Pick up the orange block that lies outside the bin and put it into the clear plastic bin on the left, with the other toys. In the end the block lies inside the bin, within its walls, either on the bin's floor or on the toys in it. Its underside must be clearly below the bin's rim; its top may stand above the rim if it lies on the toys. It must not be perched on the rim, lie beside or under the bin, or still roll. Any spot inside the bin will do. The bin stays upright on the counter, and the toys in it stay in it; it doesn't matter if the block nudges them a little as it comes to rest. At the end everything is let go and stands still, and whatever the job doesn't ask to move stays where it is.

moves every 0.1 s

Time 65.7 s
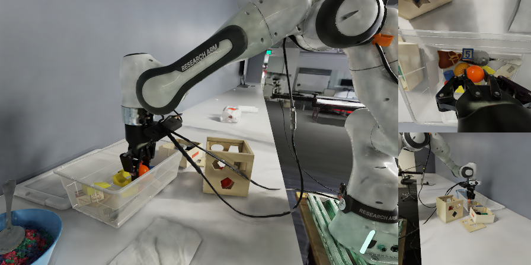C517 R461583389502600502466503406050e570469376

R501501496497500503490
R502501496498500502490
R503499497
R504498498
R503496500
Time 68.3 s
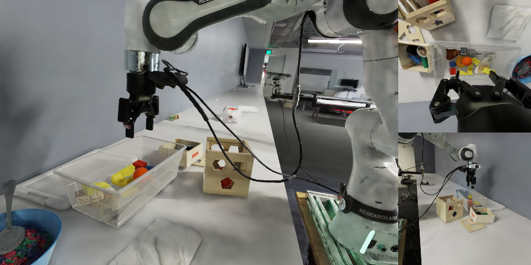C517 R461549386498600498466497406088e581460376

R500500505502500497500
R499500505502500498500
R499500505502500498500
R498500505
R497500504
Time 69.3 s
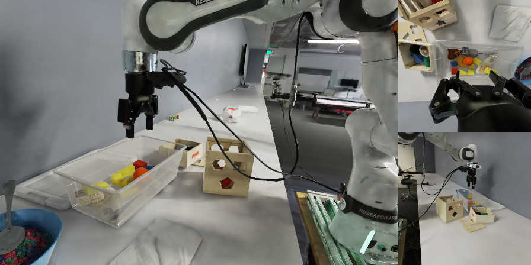C517 R461549388500600500467500406088e579461376

hold
hold
hold
hold
hold
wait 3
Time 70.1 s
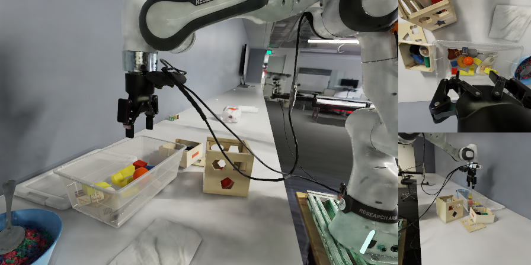C517 R461549388500600500466500406088e579461376

hold
hold
hold
hold
hold
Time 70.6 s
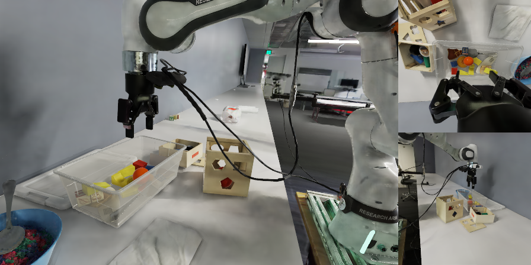C517 R461549388500600500466500406088e579461376

done
